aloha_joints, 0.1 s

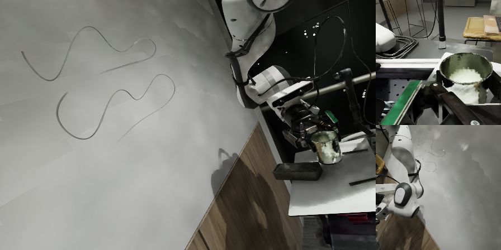R joints -146 -48 120 -132 57 67 -4, 292 30 139, -40 86 -32, 91 40 -6, 61. Camera 239 607 434, 58 -79 -18, -77 -47 -44
[-2.546, -0.835, 2.098, -2.300, 0.995, 1.168, -0.072, 0.69]

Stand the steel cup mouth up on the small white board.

[-2.614, -0.904, 2.185, -2.248, 1.009, 1.125, -0.118, 0.23]
